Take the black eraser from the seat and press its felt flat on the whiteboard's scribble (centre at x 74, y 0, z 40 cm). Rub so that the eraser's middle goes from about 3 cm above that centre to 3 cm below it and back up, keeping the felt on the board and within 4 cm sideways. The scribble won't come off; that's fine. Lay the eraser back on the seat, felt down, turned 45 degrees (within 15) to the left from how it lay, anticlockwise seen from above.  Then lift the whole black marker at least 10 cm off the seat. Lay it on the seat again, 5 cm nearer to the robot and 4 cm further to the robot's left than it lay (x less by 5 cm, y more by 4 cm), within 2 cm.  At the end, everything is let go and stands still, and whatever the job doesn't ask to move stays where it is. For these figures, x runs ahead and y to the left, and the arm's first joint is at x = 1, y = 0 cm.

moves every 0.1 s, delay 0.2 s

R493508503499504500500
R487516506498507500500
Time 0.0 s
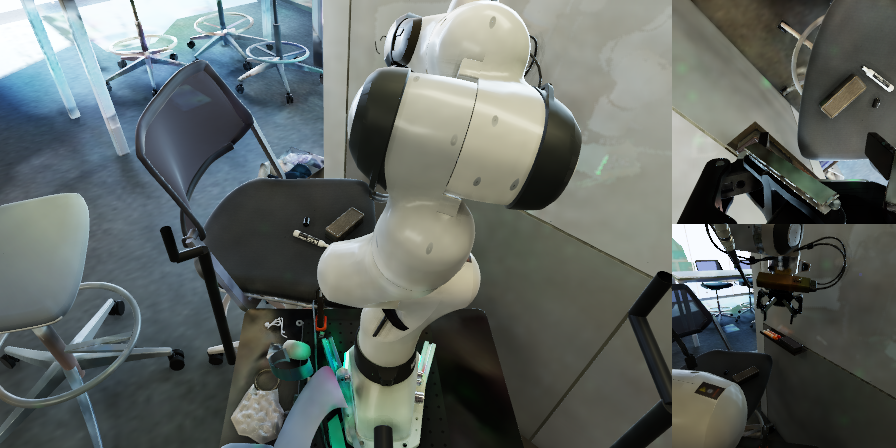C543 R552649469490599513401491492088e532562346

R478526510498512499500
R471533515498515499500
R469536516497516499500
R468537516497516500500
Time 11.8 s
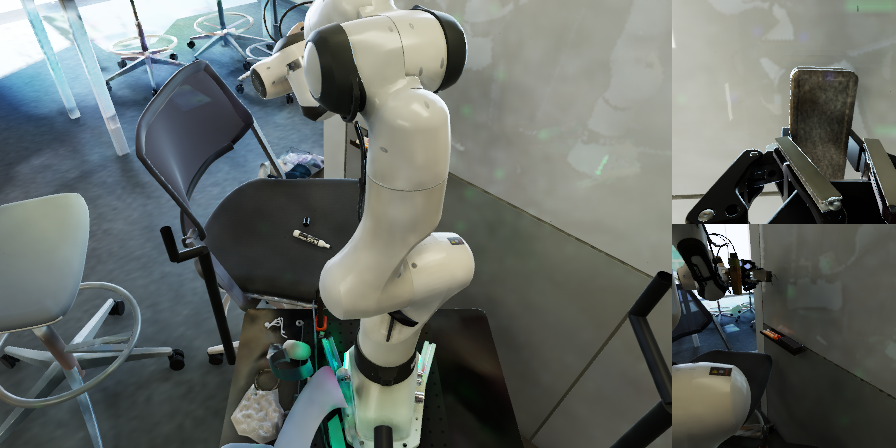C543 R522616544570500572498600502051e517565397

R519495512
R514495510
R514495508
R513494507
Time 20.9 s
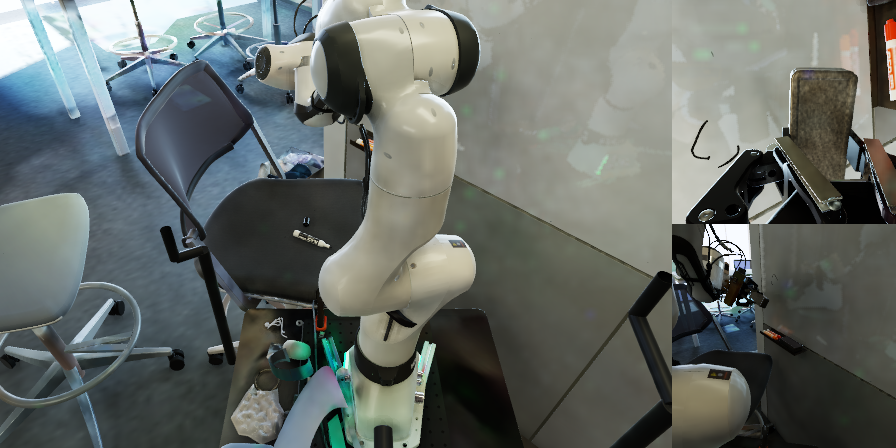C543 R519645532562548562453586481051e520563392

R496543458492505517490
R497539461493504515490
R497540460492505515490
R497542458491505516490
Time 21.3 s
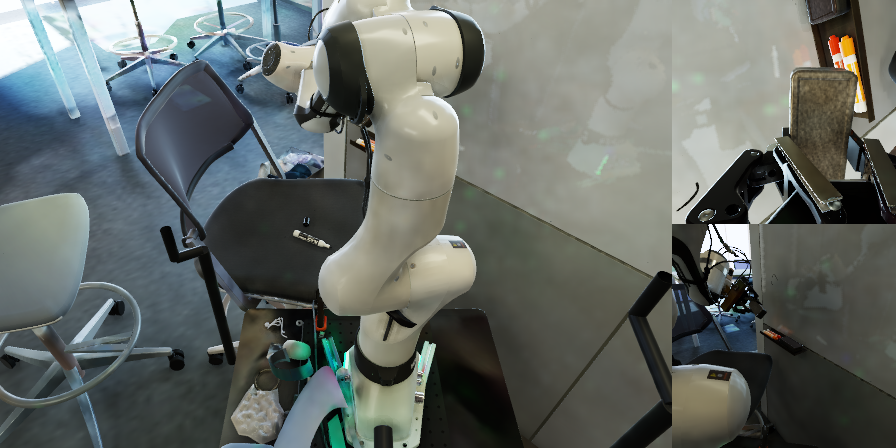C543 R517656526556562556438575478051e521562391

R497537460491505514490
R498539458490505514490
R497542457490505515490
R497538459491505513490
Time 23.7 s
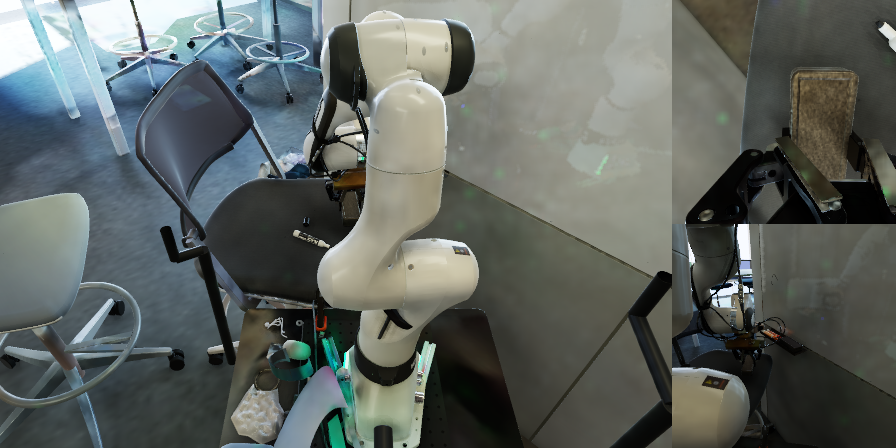C543 R512718493501600504401501488051e523571410

R494522479496500501490
R494520479496500500490
R494517480496500500490
R494516480496500500490
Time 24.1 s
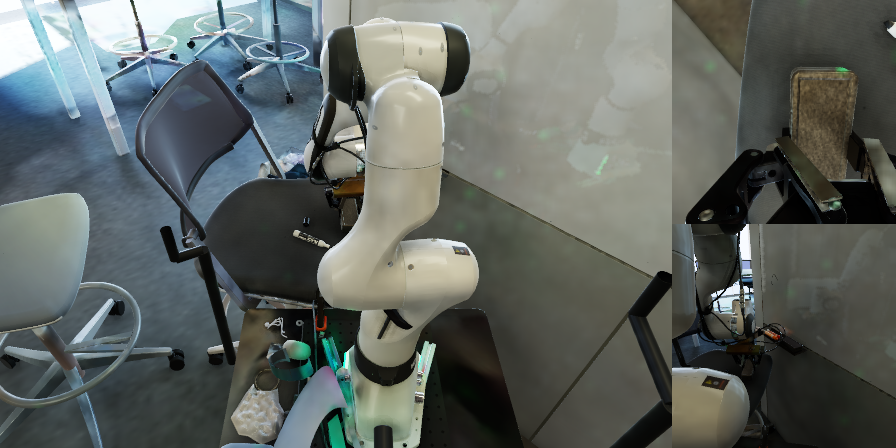C543 R512724492500600503401500488051e523573413

R494516481496500500490
R494516481496500500490
R494513481496500500490
R494510481496500500490
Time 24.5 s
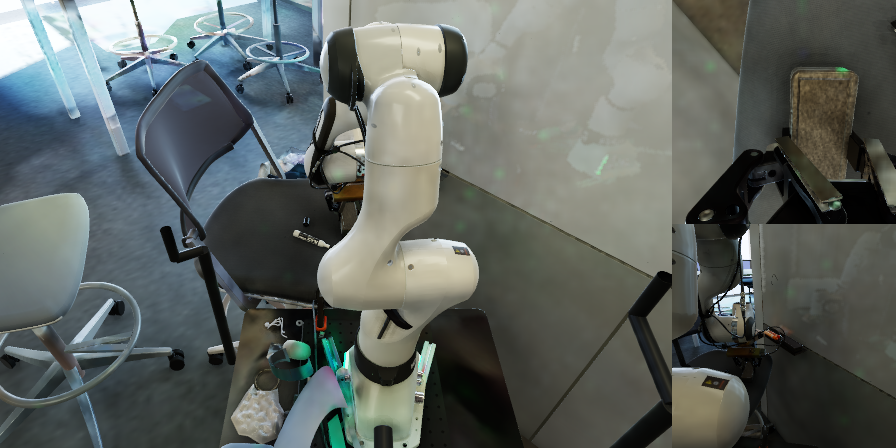C543 R512727492500600503401500488051e523574416

R495508481496500500490
R495506481496500500490
R495506481496500500524
R495505481496500500524
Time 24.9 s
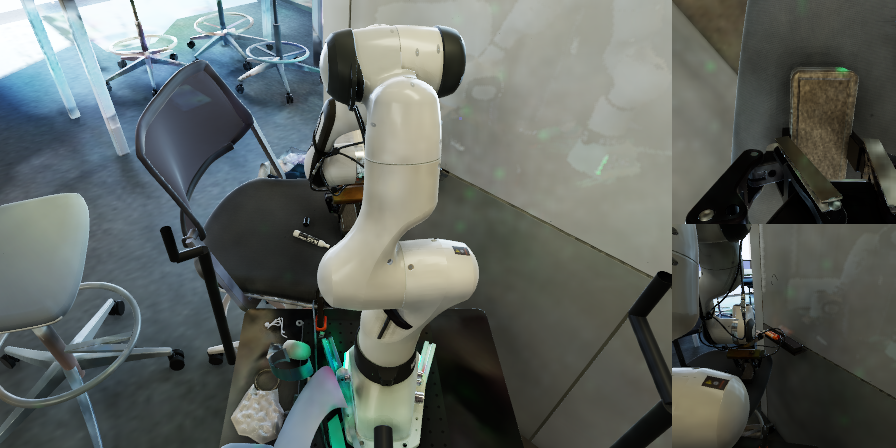C543 R512728492500600503401500488051e523575417

R497503483497501500524
R498501488497501500518
R500498493498501499509
R500497496
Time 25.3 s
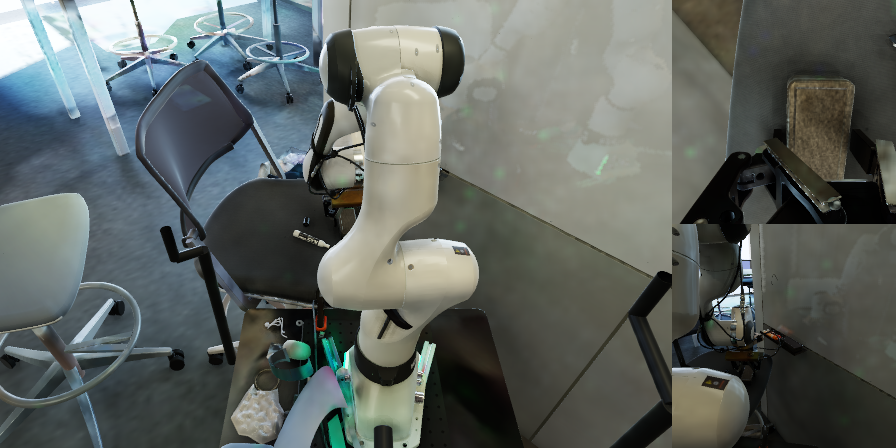C543 R511730489499600501401500488070e522576417

R500496499
R500496500
R501496500
R501497500
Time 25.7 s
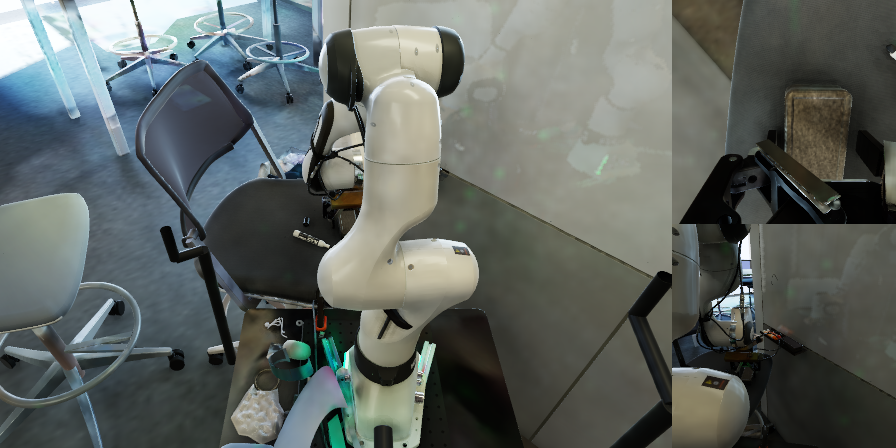C543 R510731487500600499401499488075e522575417

R502498500
R502500500
hold
hold
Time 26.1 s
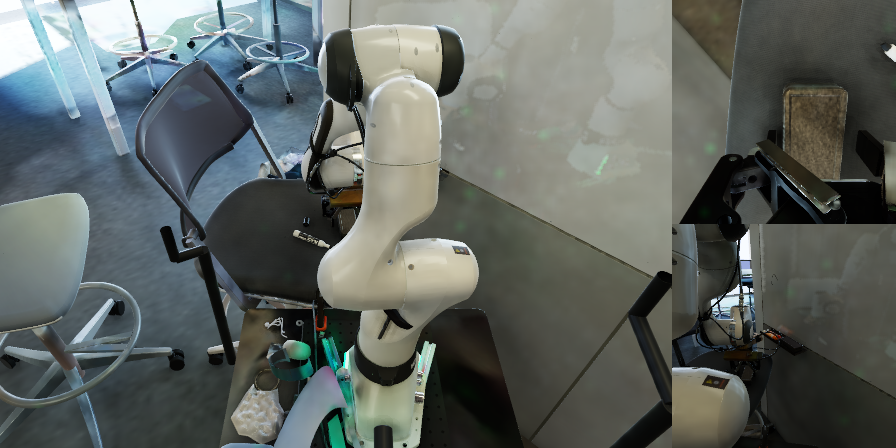C543 R510729487500600499401500489075e522575416

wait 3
R500490500
R500480500
R499460500500498500473
R498444498500497500473
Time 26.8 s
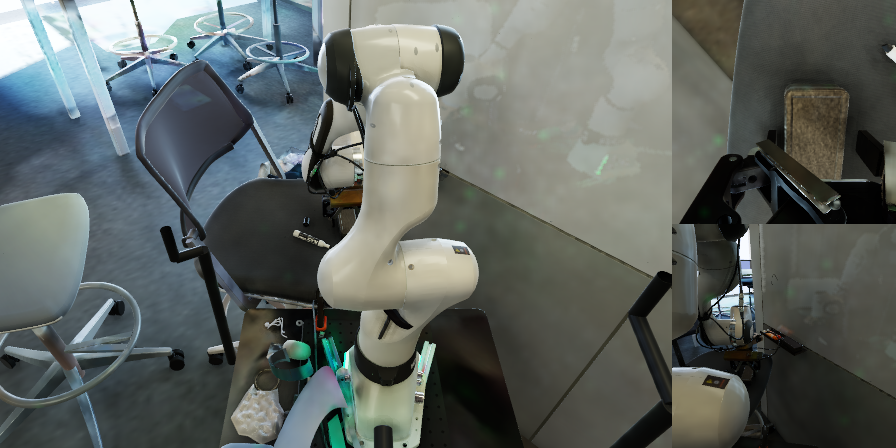C543 R511729487500600499401500489075e522574415

R491446494501489500476
R483456488501482501486
R478473484500476501495
R476487482500473501500
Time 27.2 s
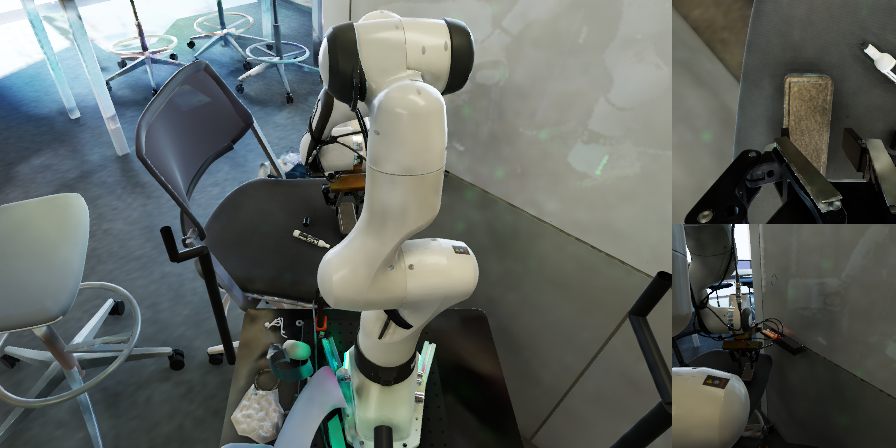C543 R510716488501600500401501485051e522569407

R476495483500472501500
R477498485500472500500
R477498487500472500500
R477496489500472500500
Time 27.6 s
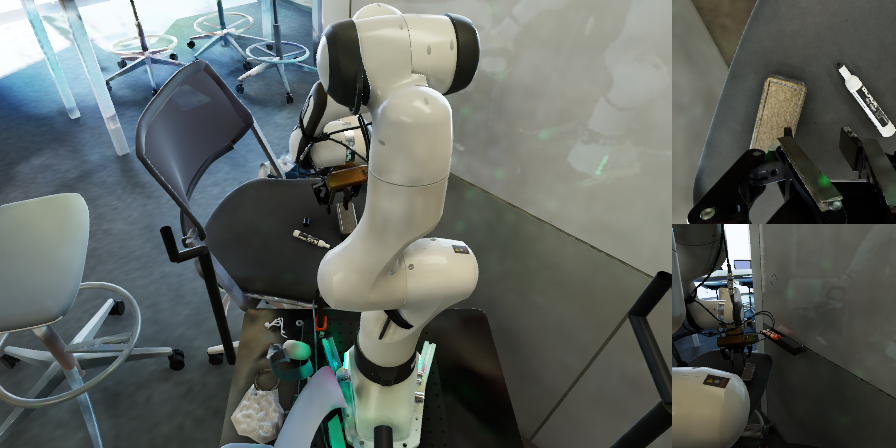C543 R502711483500600499408500462048e522566400

R476495489501472501500
R477494489501471501500
R478494489501473501500
R481495491501476501500
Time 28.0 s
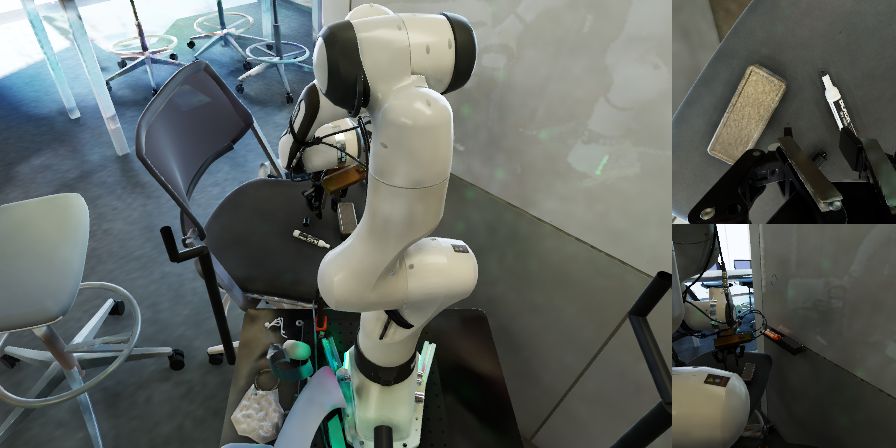C543 R495711479501600499421500439048e521565399

R484495493501480501500
R487496495501482501500
R489496496501485500500
R490497497501486500500
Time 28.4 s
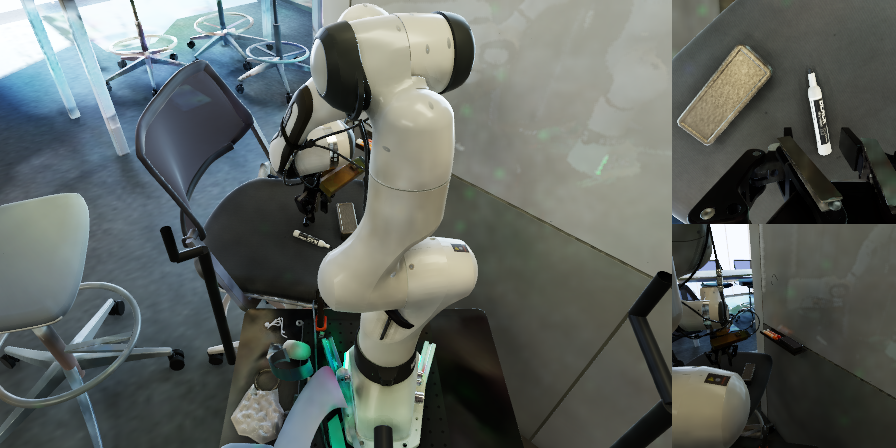C543 R490710475500600499435500424048e520564396

R491497497501488501500
R491497497500488501500
R491496498500488501500
R492496499500490501500
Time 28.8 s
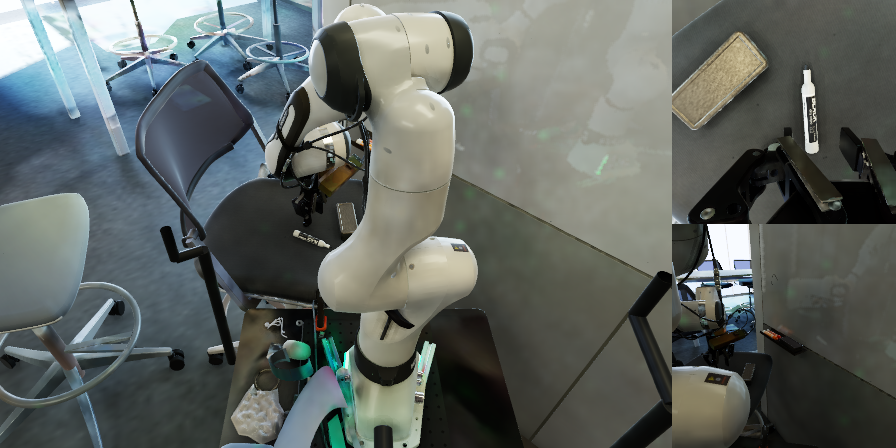C543 R487710474501600499444500417048e519564396

R493497499501493501500
R495497500501495501500
R497497501501496501500
R497497501501497501500
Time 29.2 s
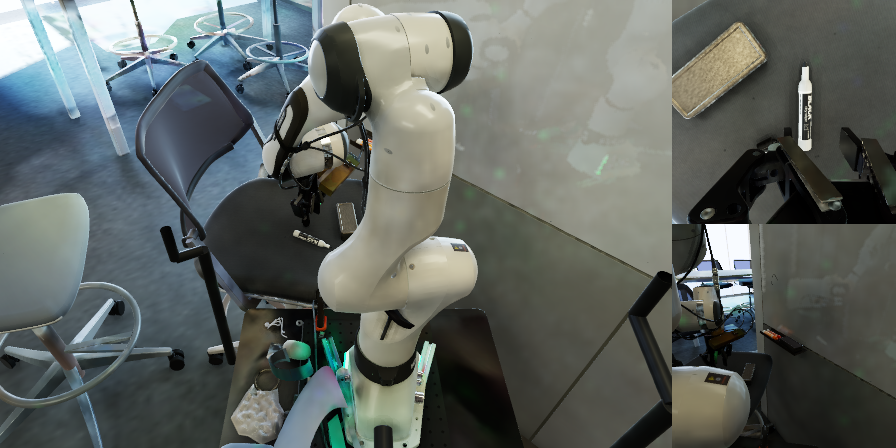C543 R486709473501600499450500414048e519564395

R497497502501497501500
R498498502
R499499501
hold
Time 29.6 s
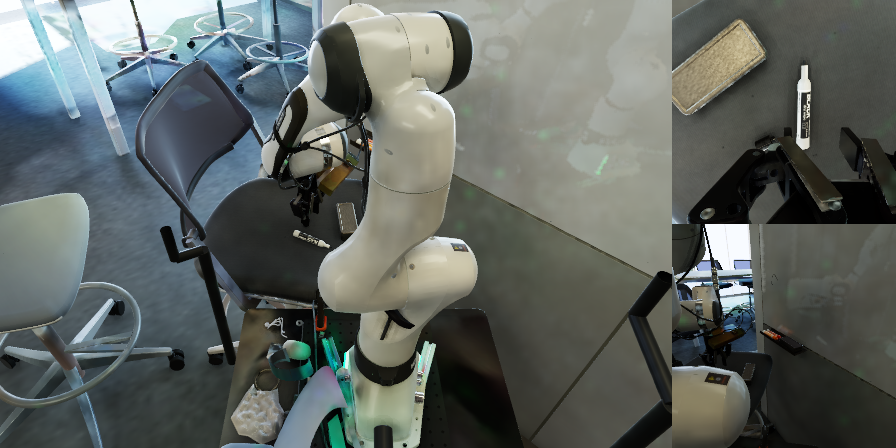C543 R485709473501600500451500413048e519564395

hold
hold
hold
hold
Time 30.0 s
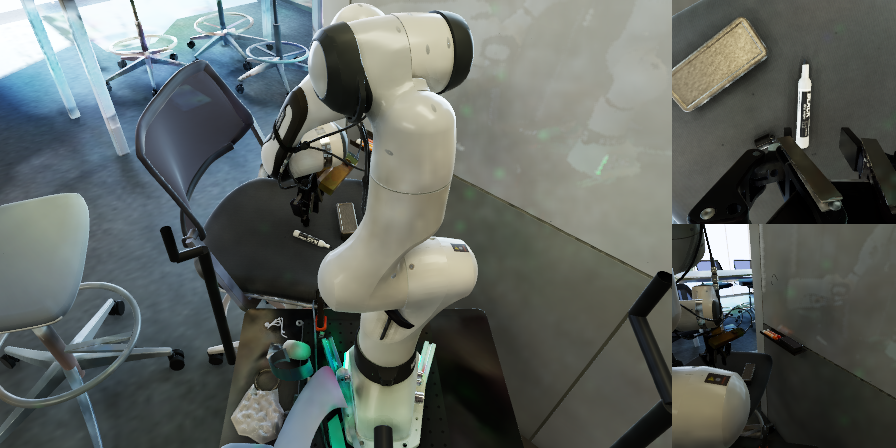C543 R485709473501600500453500412048e519564395

R498500501
R498500501
hold
hold
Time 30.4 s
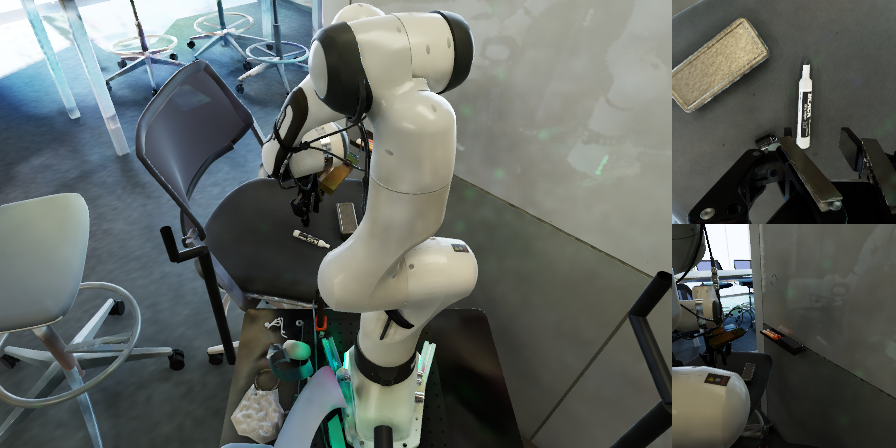C543 R486709473500600500453500412048e519564395

hold
hold
R500510500
R500520500
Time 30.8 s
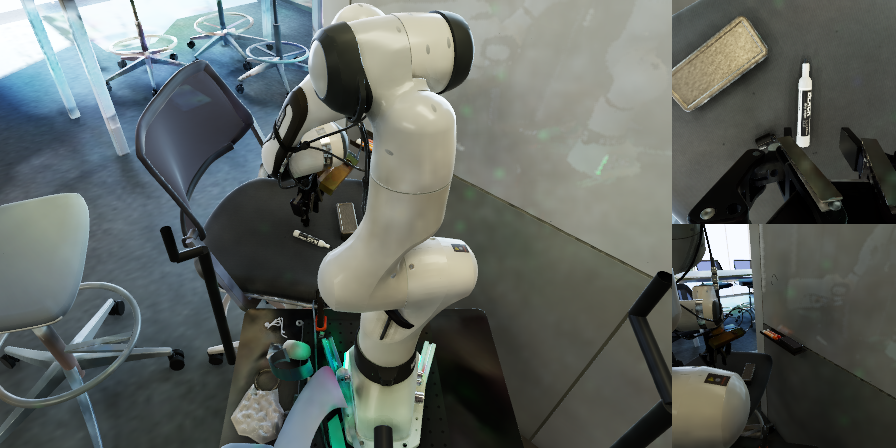C543 R485708473500600500452500412048e519564395

R501534500
R501547501499499499500
R502543502
R503545504
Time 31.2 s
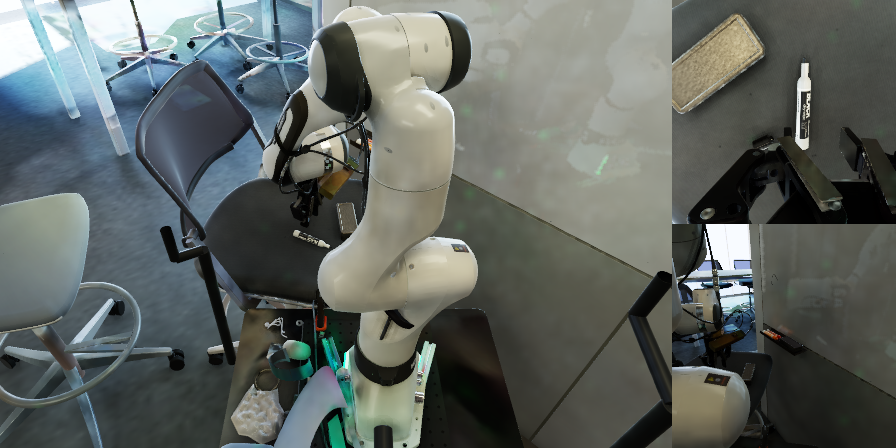C543 R485712473499600501453500412048e519565397

R502544506
R501539507
R499535508
R498525508
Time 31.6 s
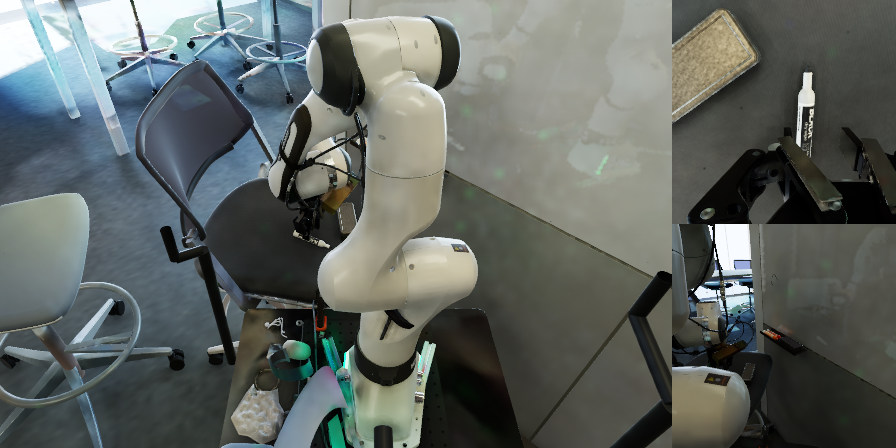C543 R486724471499600500454499411048e518569406

R498517509
R498510509
R499507508
R500506507500500498460
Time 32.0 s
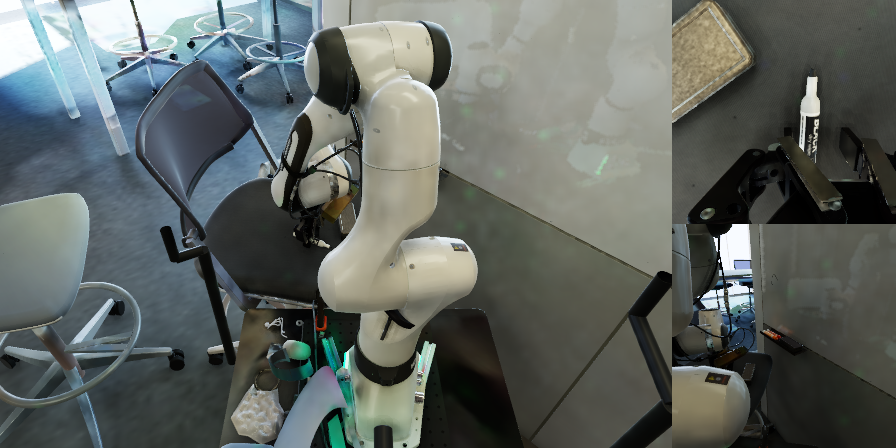C543 R486730471498600499454499411048e517572411

R500506506500500498460
R500506505500500498460
R500505503500500499464
R500503502500500499473
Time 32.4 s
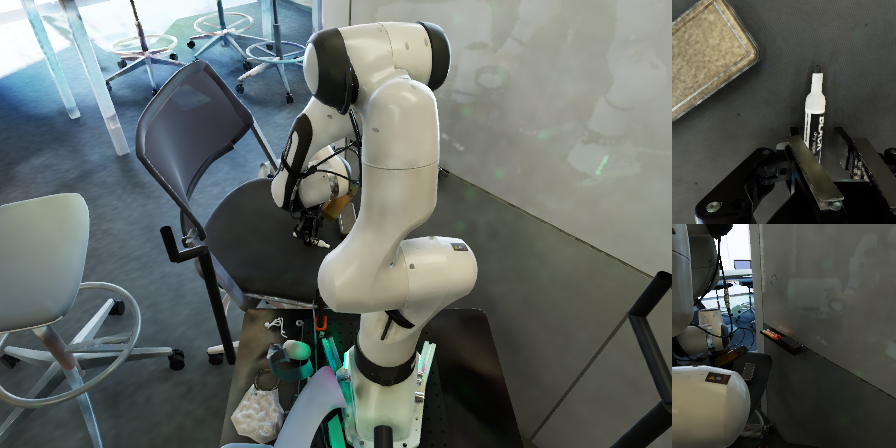C543 R486730473499600500454500411031e516573412

R500501500500500500483
R500501499499500500483
R501501499499500500483
hold
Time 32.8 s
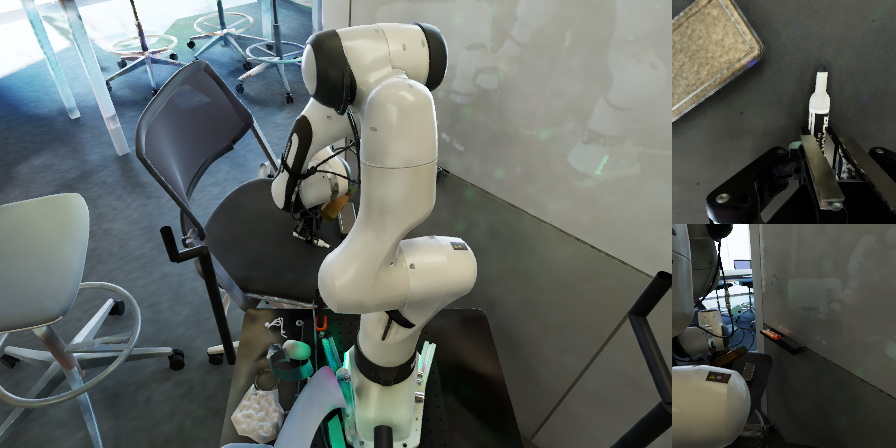C543 R486731474500600500454500411017e516574413

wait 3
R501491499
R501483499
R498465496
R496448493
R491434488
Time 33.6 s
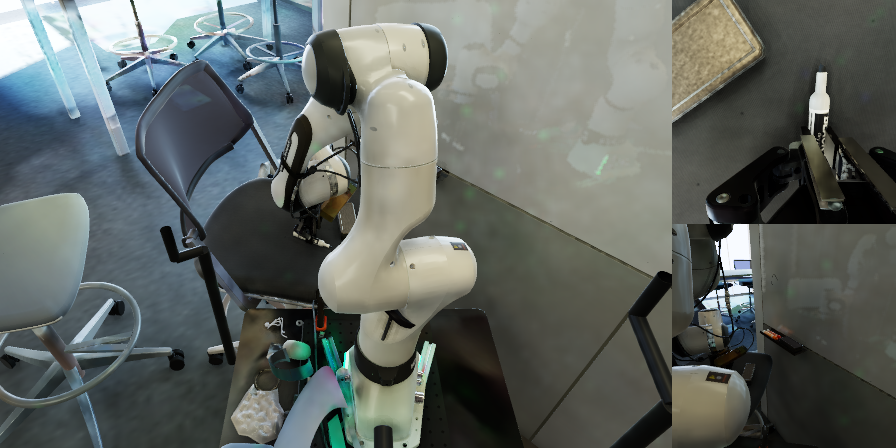C543 R486731474501600499454500411017e516573412

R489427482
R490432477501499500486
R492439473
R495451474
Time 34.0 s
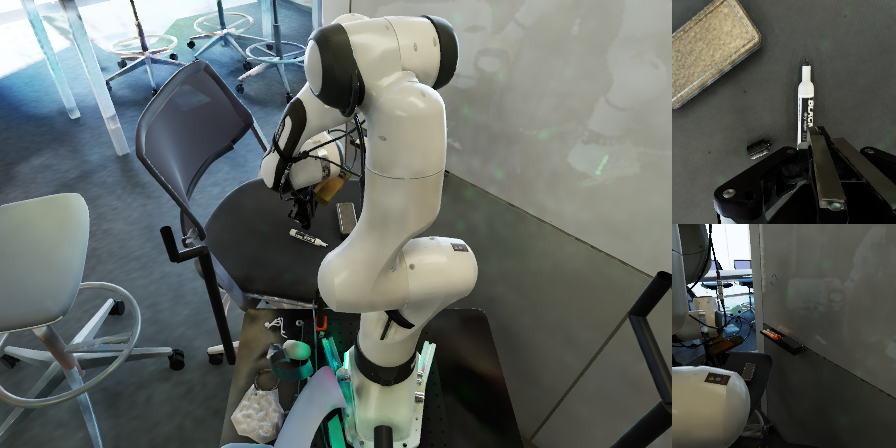C543 R482716474501600498453499412002e517567403

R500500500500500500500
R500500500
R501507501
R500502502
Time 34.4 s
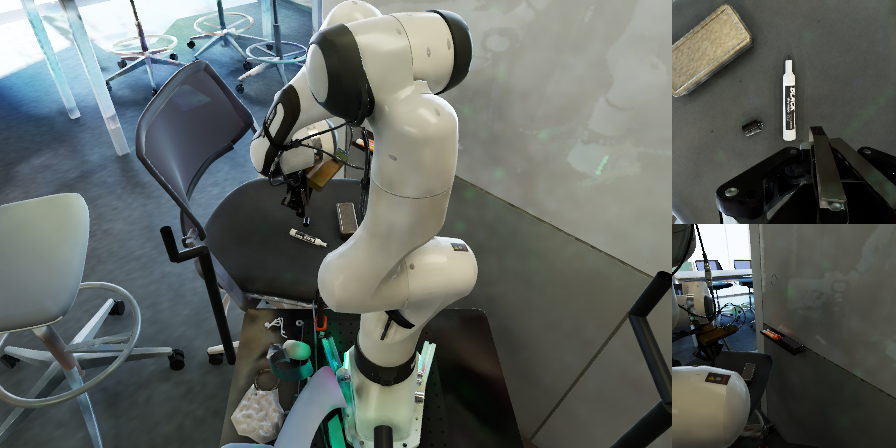C543 R480705470501600499453500412000e518563392

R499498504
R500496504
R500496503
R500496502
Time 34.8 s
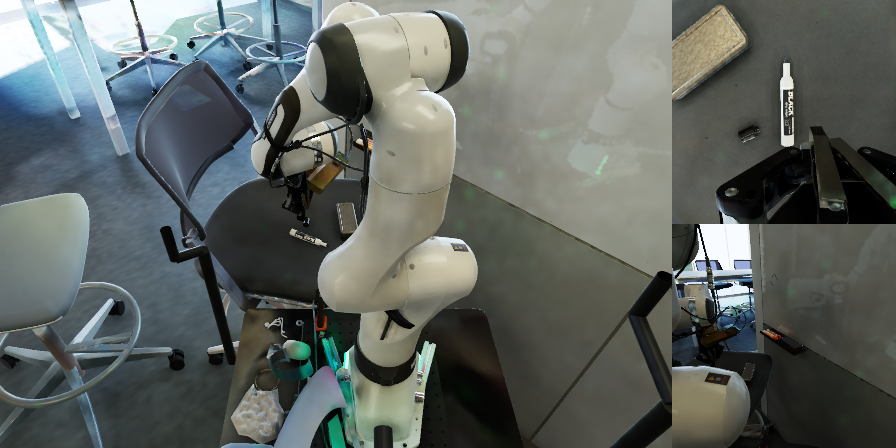C543 R480708470502600497452498412000e518564394

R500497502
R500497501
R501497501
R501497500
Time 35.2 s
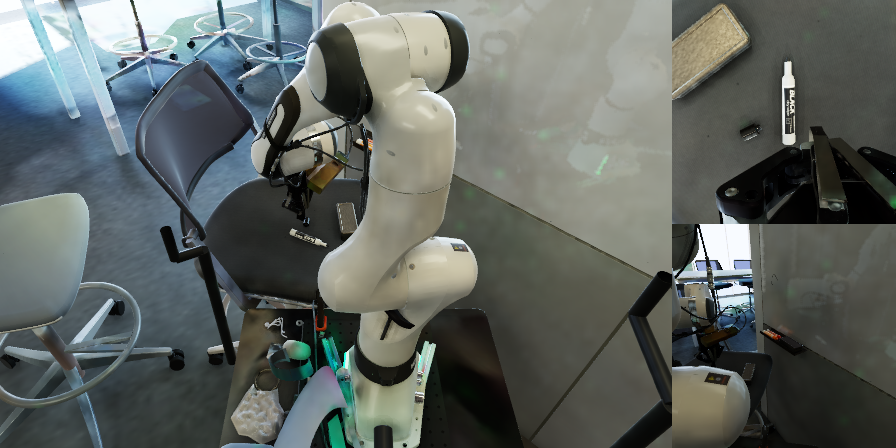C543 R479707471501600498452498412000e518564394

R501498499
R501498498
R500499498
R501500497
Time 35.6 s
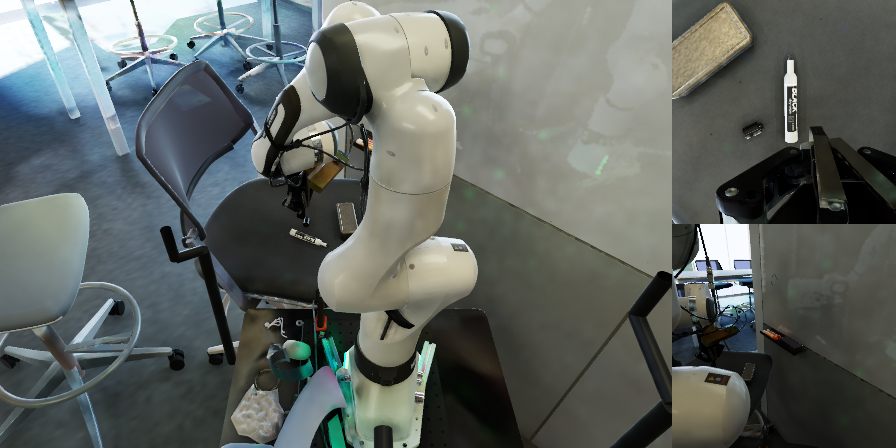C543 R480707472501600498452499412000e518564394

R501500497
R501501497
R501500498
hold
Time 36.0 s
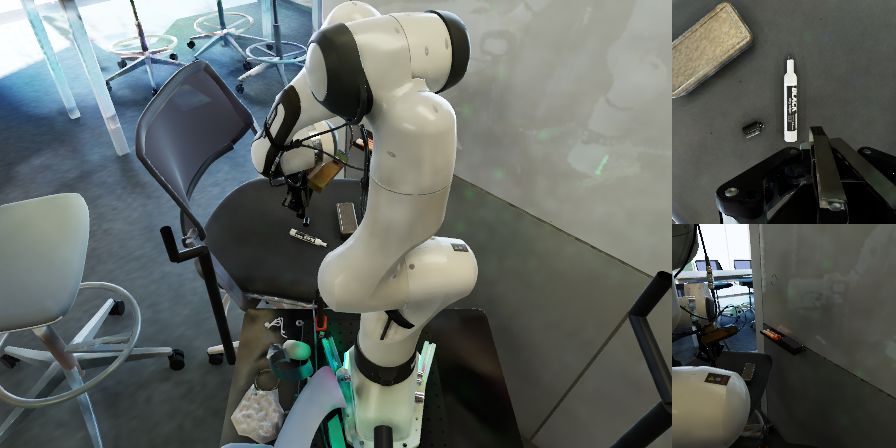C543 R479706471501600499452499412000e518563393

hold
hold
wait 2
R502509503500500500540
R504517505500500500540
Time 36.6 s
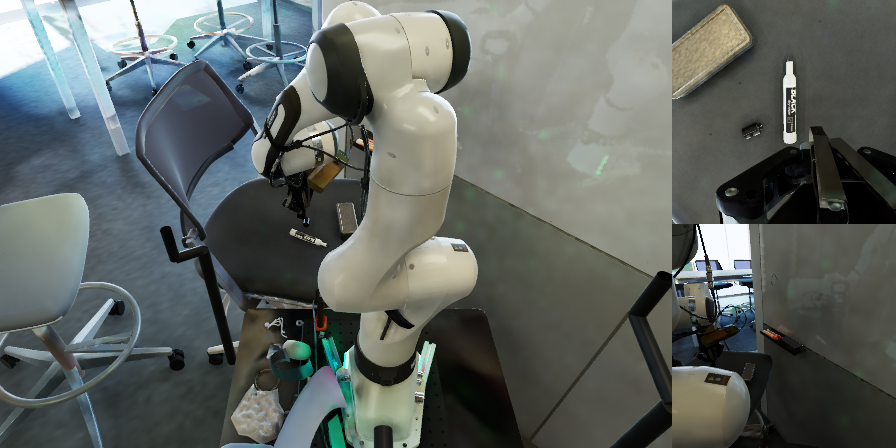C543 R480706471501600499453499412000e518563393

R507526508500499500540
R509534511500499500537
R509543512500499501528
R508548512500499501519
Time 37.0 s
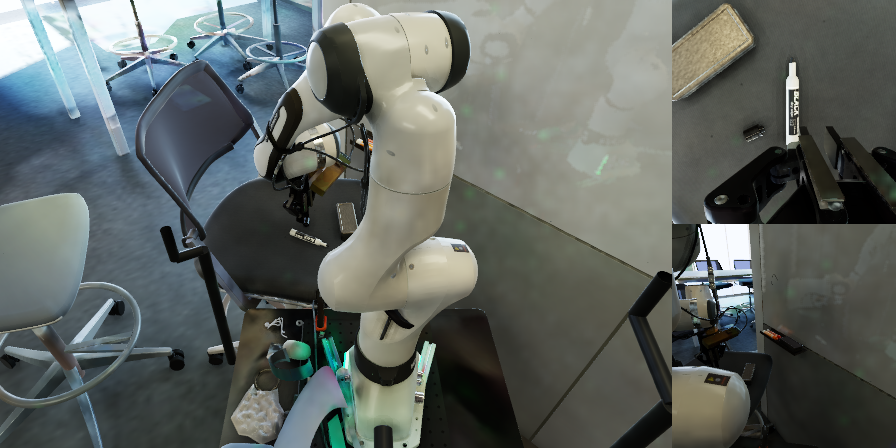C543 R481709471501600500453500412025e518564395

R505551509499499500510
R503552507
R500545507
R498538508
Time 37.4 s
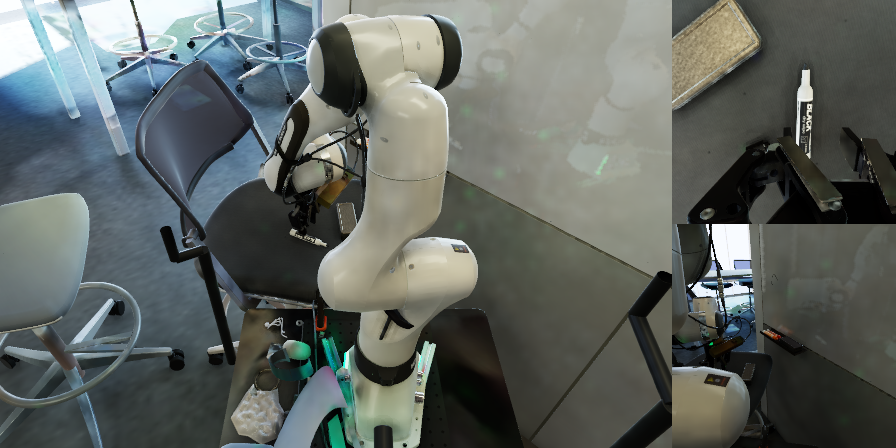C543 R484720473499600500454500411048e518568404

R496527509
R496517509
R496511509
R497508508
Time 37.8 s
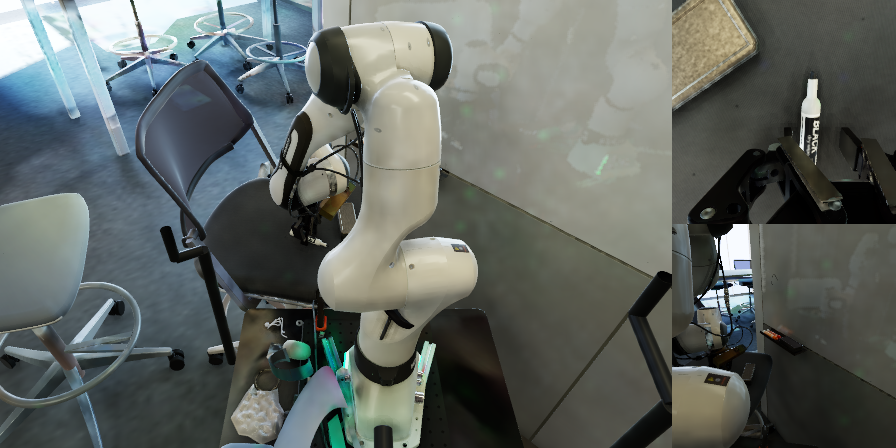C543 R484729473499600499455499411048e517572412

R498507507500502498460
R499508506500502498460
R499507505500502499460
R499506503500501499464
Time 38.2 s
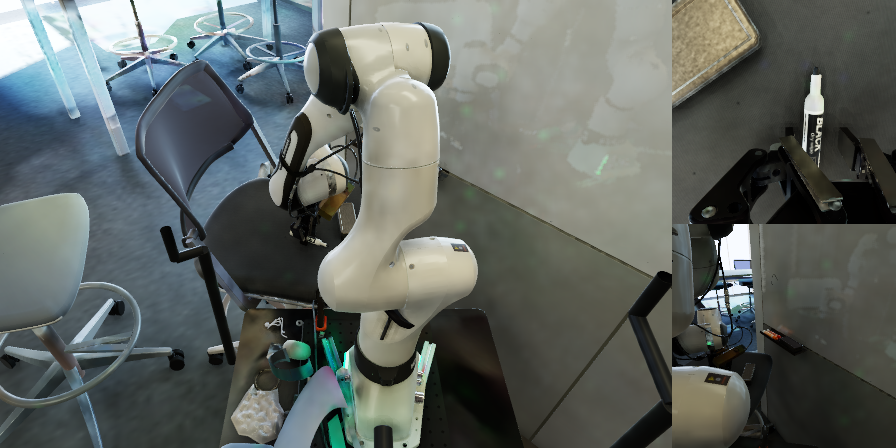C543 R483730474499600500455500411041e516573413

R500504502500501500474
R500502501500500500483
R501501500500500500483
R501501499500500500483
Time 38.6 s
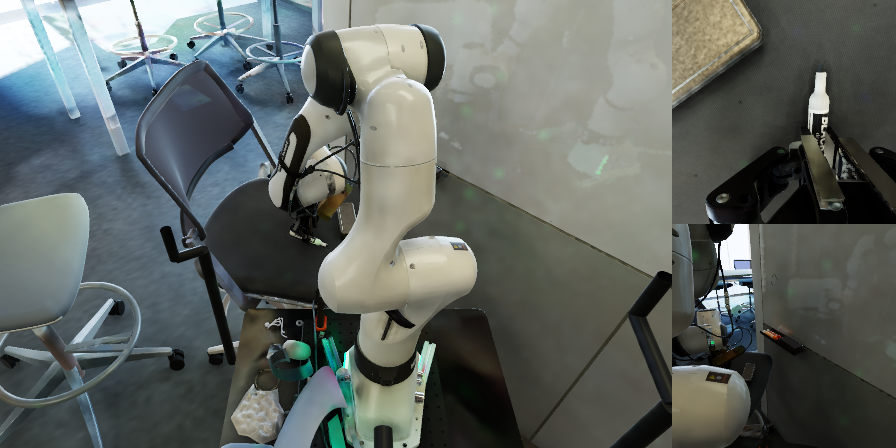C543 R483731475500600500454500411017e515574414

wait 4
R501492499
R500483499
R499465496
R497448493
R494434485
R492427477
R493430471
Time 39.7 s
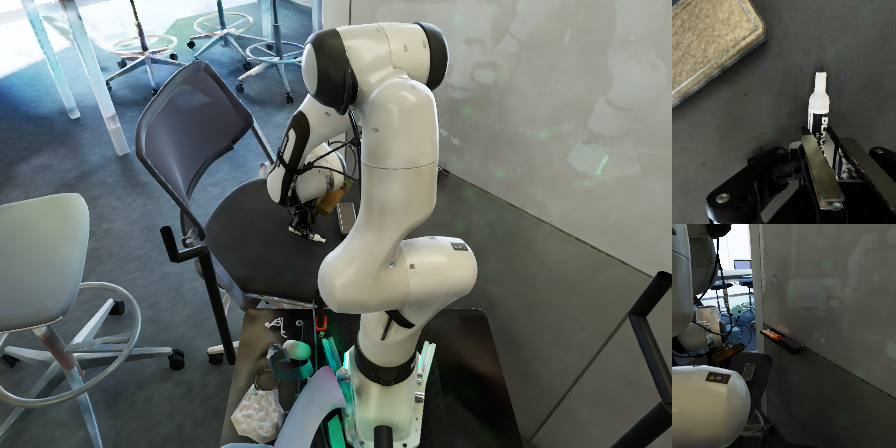C543 R482726476500600501453501412017e516572411

R496437468
R499448470
R500458472
R501471477
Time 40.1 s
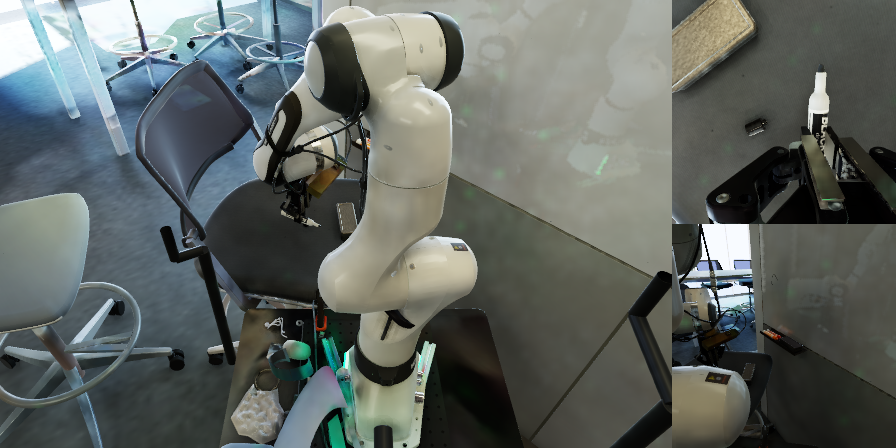C543 R478709473500600501452501412017e517565397

R501482481498498501490
R501489484498498501490
R501492486497498501490
R500492487498498501490
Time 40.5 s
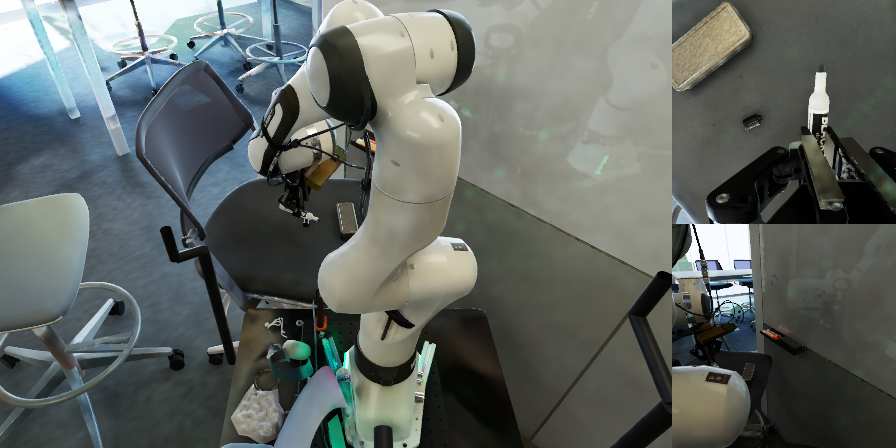C543 R478702470501600502452502412017e518562388

R500492488498498501490
R500492490
R501493492
R502495496
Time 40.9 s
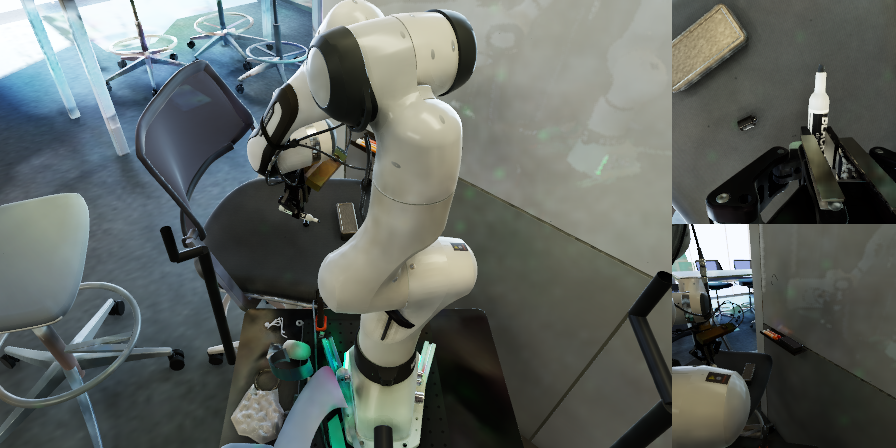C543 R478702468500600500453500412017e519561387

R503498499
R502500501
R501502501
R499502502
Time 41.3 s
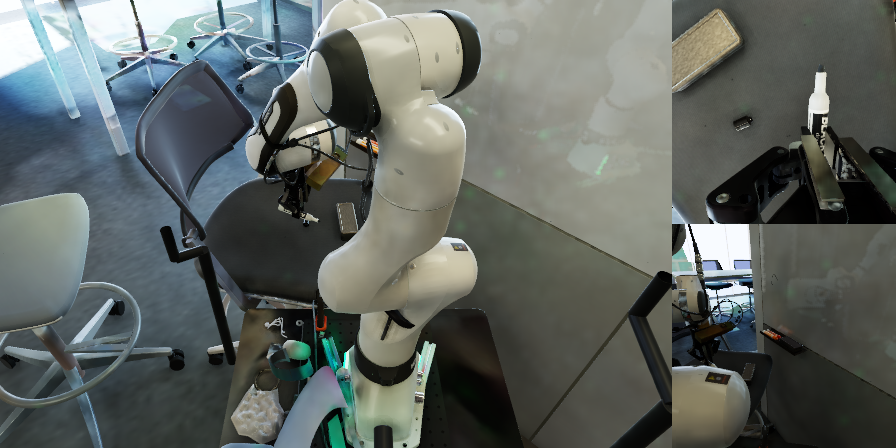C543 R478700466500600500454500411017e519561384

R498502501
R498502502
R498502502
R499502502
R499502502
R499502502
R497510499
R495518497
R493531494
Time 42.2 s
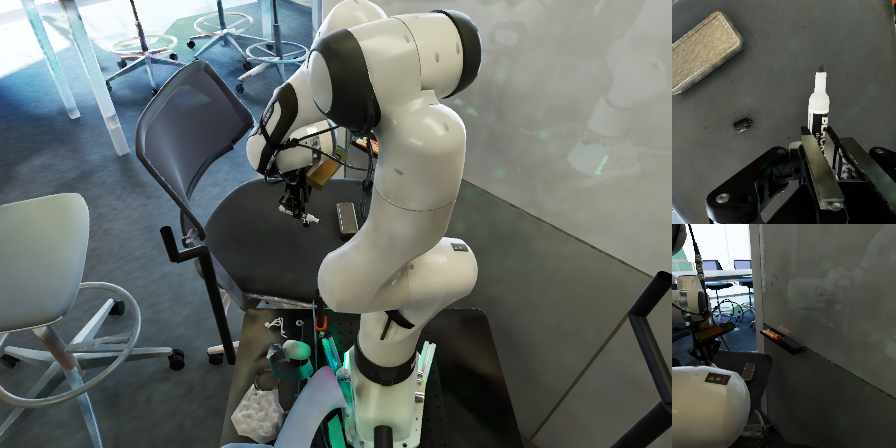C543 R479700466500600500454500411017e519561384

R491541491
R493540491
R494543492
R494541494
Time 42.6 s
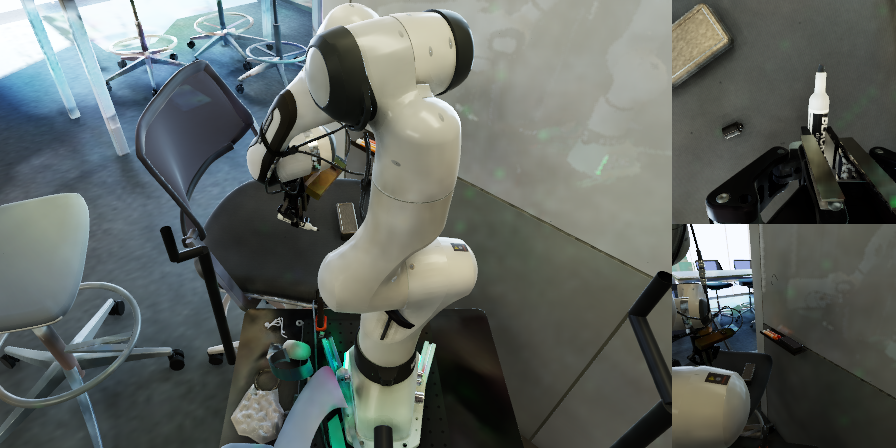C543 R477707464499600498454498411017e518562390

R494538495
R495527497
R497523499
R498519501
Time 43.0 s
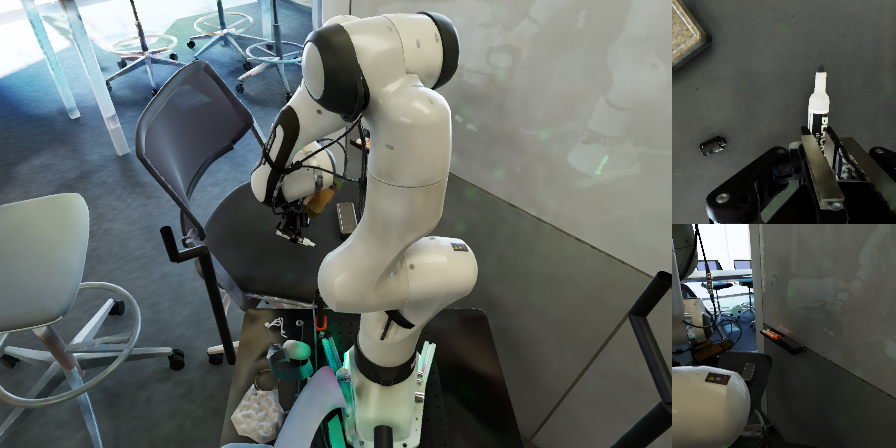C543 R476719461499600498454498411017e516566399

R498517503
R498516503
R498514503
R497512504
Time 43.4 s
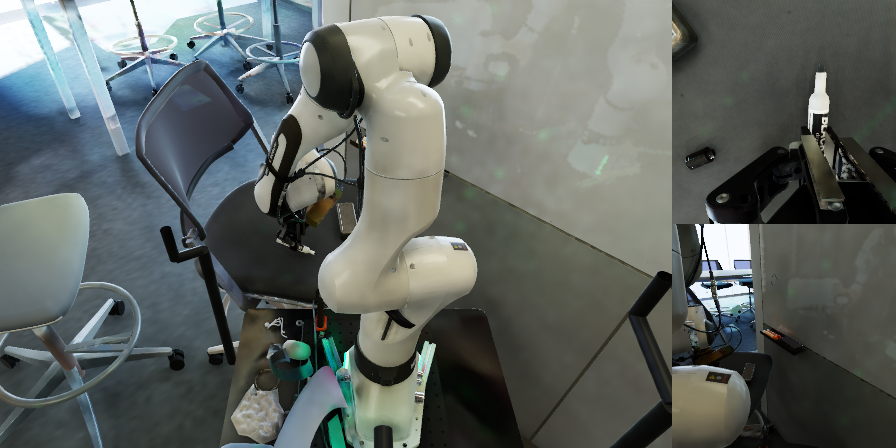C543 R476725460499600498454498411017e515568404

R497511505
R497511505
R497512505
R498510505
